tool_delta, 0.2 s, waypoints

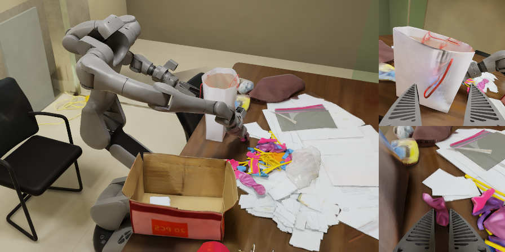R 276 1243 1718, 35 76 55, 84 -1 -54, 32. L 34 1050 1825, 88 36 -31, -20 -30 -93, 119. Camera 1265, 0 56 83, 100 0 0

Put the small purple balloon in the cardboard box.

R508501487500500500477 L500500500500500500499
